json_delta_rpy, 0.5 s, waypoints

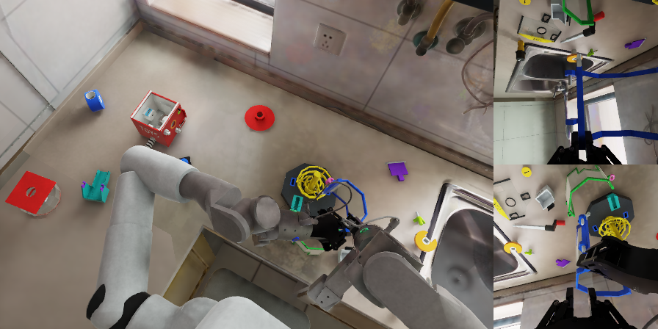R 359 -105 330, 48 0 -87, 23 97 13, 18. L 348 -88 290, 45 -66 -60, 85 52 7, 8. Camera 99 26 1024, 36 19 -91, 47 -88 0

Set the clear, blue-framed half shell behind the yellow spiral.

{"right": {"position": {"x": 21.0, "y": -3.7, "z": -43.1}, "rotation": {"roll": 0.1, "pitch": 0.0, "yaw": -0.4}, "grip": 0.24}, "left": {"position": {"x": 0.2, "y": 0.2, "z": 0.5}, "rotation": {"roll": -0.1, "pitch": -0.2, "yaw": -0.3}, "grip": 0.00}}
